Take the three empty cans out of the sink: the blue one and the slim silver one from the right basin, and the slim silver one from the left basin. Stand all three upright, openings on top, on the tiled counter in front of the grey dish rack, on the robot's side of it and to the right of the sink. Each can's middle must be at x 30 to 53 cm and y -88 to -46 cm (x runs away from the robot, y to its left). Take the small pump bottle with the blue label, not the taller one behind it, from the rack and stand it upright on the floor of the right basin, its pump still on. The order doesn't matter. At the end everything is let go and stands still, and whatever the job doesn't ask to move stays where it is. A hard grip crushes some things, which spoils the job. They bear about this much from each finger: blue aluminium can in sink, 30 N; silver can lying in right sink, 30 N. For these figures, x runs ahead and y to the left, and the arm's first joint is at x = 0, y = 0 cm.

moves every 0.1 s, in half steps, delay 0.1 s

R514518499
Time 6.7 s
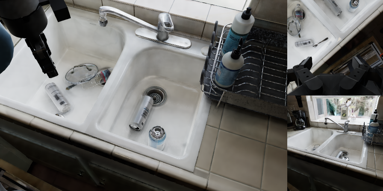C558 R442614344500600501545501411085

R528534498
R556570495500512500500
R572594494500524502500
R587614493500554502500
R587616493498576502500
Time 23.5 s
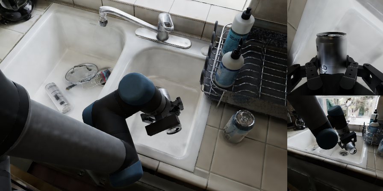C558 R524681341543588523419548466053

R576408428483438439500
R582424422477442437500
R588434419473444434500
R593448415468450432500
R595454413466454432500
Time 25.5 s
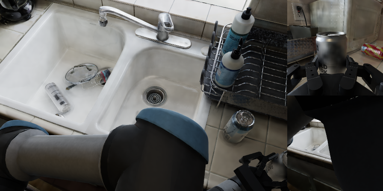C558 R594664297590509544544500410053

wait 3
R500504500
R500506500
R500508500
R500506500
R500506500
R500506500
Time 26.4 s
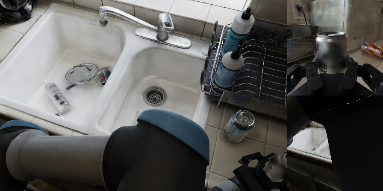C558 R593665297589509544544500410053

R500508500
R500500500
hold
R500498500
hold
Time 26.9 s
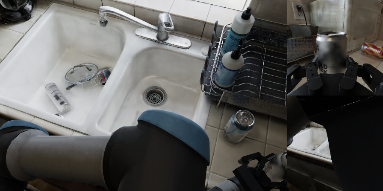C558 R593665297590509544544500410053

hold
R500498500500500500531
R500498500500500500531
R500498500500500500531
R498498500500500500519
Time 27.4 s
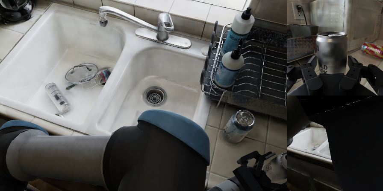C558 R593665297590509544544500410078

R484486493500500500507
R471474484
R455438478496498502500
R447410477492496506500
R448384505479488519500
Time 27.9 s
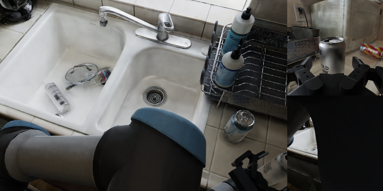C558 R586657293589512545545500411085

R454378534470480528500
R450404581466476532500
R438432607470476528500
R431462628473478527500
R429468628473476527500
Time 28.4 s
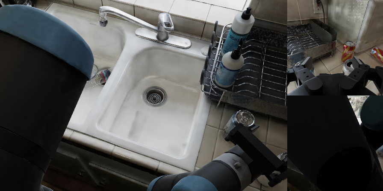C558 R574637310574542552560493420085

R429478632473476527500
R429480632475476527500
R431484632475476527500
R431486630477474527500
R445490625477472527500
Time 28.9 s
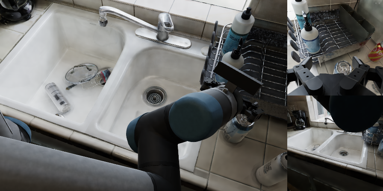C558 R557634340552567553575494435085

R459490622477472527500
R505496600481476523500
R536506580485480519500
R557518553491488512500
R550524541496494506500
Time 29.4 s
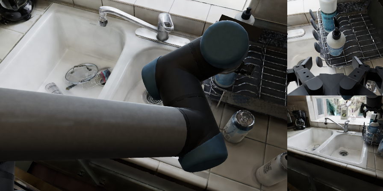C558 R558634361529581550586500449085

R537524526
R527520519
R515512511
R508506506
R502502502
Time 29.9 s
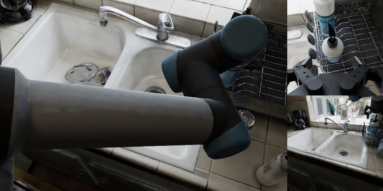C558 R563637365529582550586500449085

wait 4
R507514512
R513526521
R520544535
R522554541
R522558541
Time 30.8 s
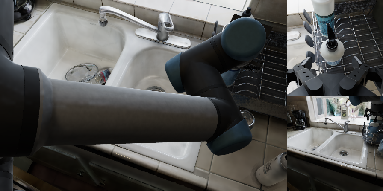C558 R567644370529582550586500450085

R520554535
R517546527
R515540525
R509530519
R507522514
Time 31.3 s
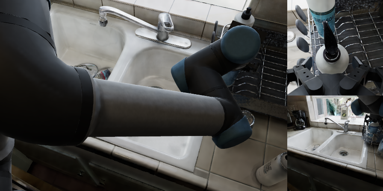C558 R570654377529582550586500450085

R504512506
R504506504
R500500500498500500460
R500500500498500500460
R500500500500500500460
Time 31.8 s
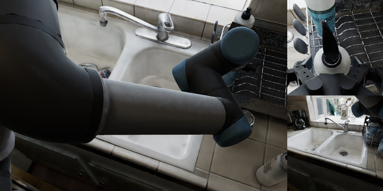C558 R571656377529582549586500450069

R500498500500500500460
R500498500500500500460
R500500498500500500460
R500498500500500500460
hold
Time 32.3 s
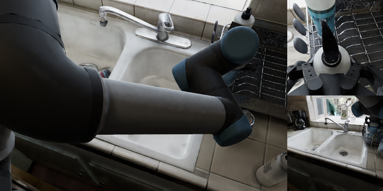C558 R571656378529582549586500450063

hold
hold
hold
R500478500
R500458500
R500412498
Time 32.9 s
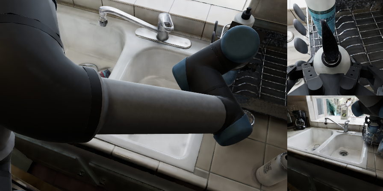C558 R571653378528582549586500450063

R498382498
R491354485
R481350475
R444370459500492498490
R414394451498486498490
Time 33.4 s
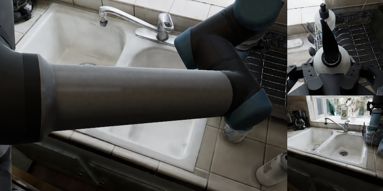C558 R567625374528583549587500450063

R376452463498480500490
R361490480498480500490
R350534496498480500490
R356548498496480500490
R364568501496478500490
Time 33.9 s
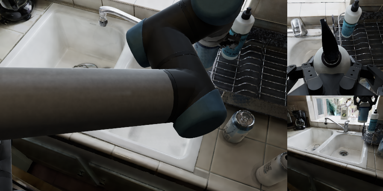C558 R536623369520584551593499464063

R370578501498478500490
R390600500500478500490
R408616497500478500490
R446636495498476500490
R472648495498478500490
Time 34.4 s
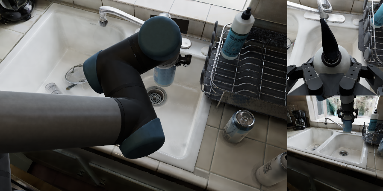C558 R513647368511584553598499481063

R494656494498482502490
R496656492500486502490
R501656490500492502490
R501656490
R500648492
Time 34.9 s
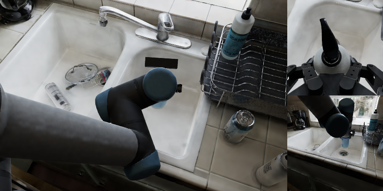C558 R512681366505585553600499491063

R500640492
R500622494
R498612496
R498588498
R498576498
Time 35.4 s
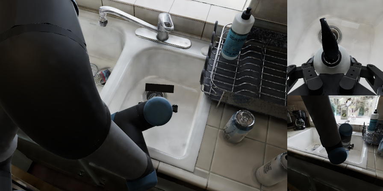C558 R512709365505585553600500491063

R500552500
R500542500
R502522500
R500512500
hold
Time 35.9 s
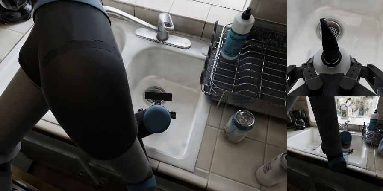C558 R512716365505585553600500491063

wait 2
R500504500
R500506500
R500508500
R500506500
R502506500
R502506500
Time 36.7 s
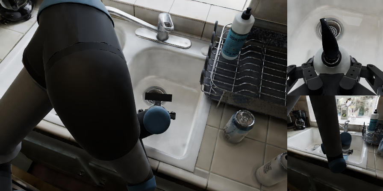C558 R512718365505585553600500491063

R500506500
R500506500
R500506500
R500506500
R500500500
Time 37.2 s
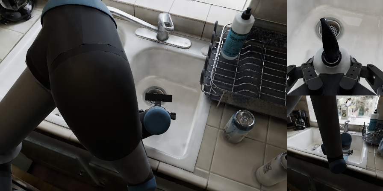C558 R513719365505585553600500491063

hold
R498498500
hold
hold
R500500500500500500522
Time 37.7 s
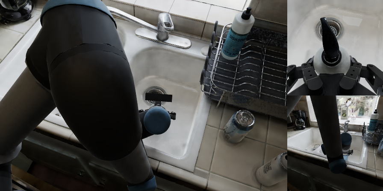C558 R513719365505585553600500491063

R500500500500500500522
R500498498500500500522
R500498498500500500517
R499480488
R497464478
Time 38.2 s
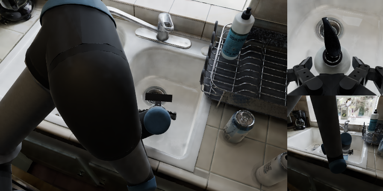C558 R512718365505585553600500491085

R494420462
R490392453
R480362465
R469356484500498498500
R433374514490492493500
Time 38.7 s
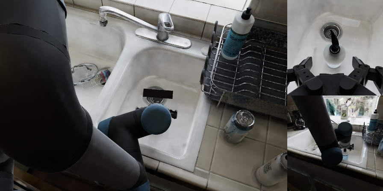C558 R509694358505585553600500491085

R404398531483486489500
R373438547475480487500
R363458553473476487500
R355480556471474486500
R355486556471474488500
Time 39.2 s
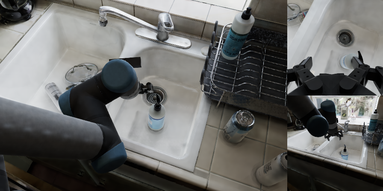C558 R483678368507592538599490508085

R355500554471474488500
R355508554470474490500
R357520554470474490500
R357526554470474492500
R361542553470474494500
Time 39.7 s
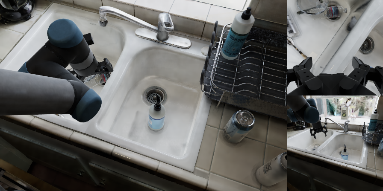C558 R450681380509598517594486531085

R365552551470472496500
R377578547470472496495
R385594544470472498495
R396610540470476498495
R398612539472476500500
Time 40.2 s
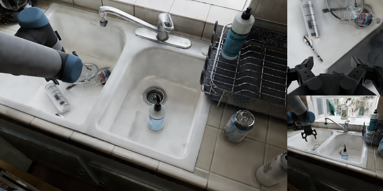C558 R422698391510599496585494553080

R404608537480482501500
R408604533486488501500
R424594528494496500500
R435588525
R455574518
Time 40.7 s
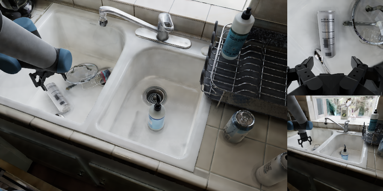C558 R403720398511599486580500560080

R463568514
R478552507
R484540505
R494520502
R496510502
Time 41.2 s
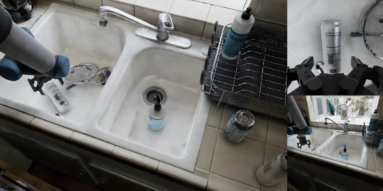C558 R398730400511598486580500560080

R498504500
R498504500
R500504500
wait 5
R500518498
R500536496
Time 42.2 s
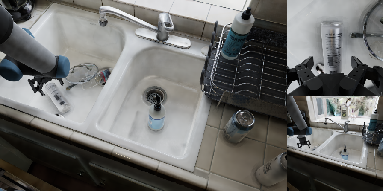C558 R397731400511598486580500560080

R500556496498498500500
R502562498
R502558498
R500550498
R500536500
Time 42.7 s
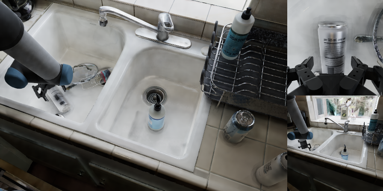C558 R398744400511598486579500561080

R500530500
R500514500
R500506500
R500500500500498500473
R500498500500498500473
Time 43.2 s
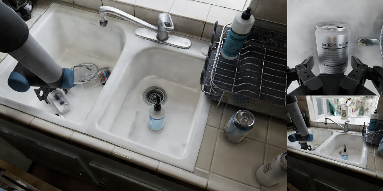C558 R398748400511598486579500561079

R500498500500500500474
R500498500500500500489
hold
hold
R500480500
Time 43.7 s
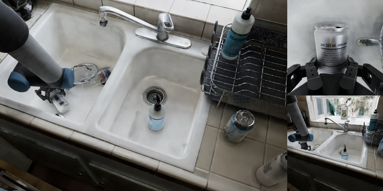C558 R398748400511598486579500561053

R502464500
R504426502
R506400502
R512374505
R518368505
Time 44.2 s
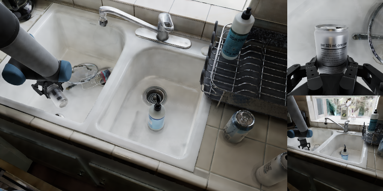C558 R398731400511598486579500561053

R520392505
R516418505
R510462503
R506482500
hold
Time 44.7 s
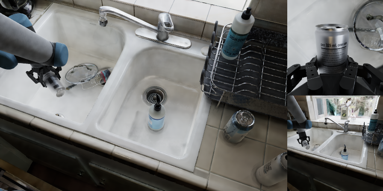C558 R401716401511598486579500561053

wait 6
R504476502
R510456503
R520410505502502498500
R526382507502504496500
R542358500509514488500
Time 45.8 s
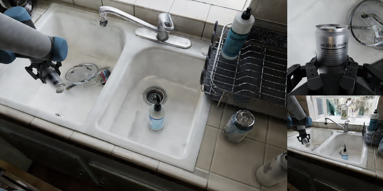C558 R403705401511598486579500561053

R556358493513522481500
R590390467522534471500
R613420446524540467500
R632454425528542467500
R632460423530540470500
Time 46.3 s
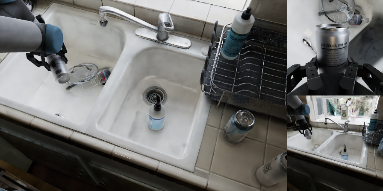C558 R425679393530595496589474537053

R633470419534538472500
R633468419533538474500
R635470419535538474500
R634468421537536476500
R633470419541534476500
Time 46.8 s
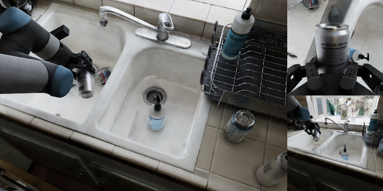C558 R455672375551586509586449500053

R633468419541534478500
R633470419543532478500
R633472419543530480500
R633478419545528480500
R633482419545526482500
